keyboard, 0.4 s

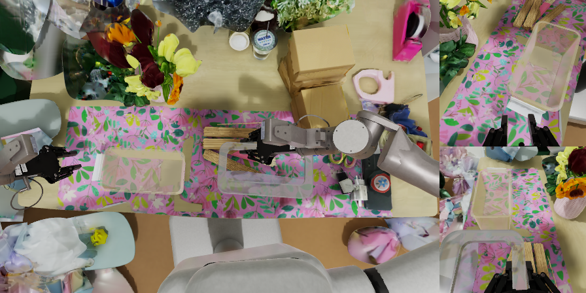R 62 777 161, -80 60 6, 7 -1 100, 18. L -366 805 131, 65 71 27, 38 0 -92, 29. Camera 973, 0 98 20, 100 0 0

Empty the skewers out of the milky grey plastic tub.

R> x18 L> a7 r2 s4 q1
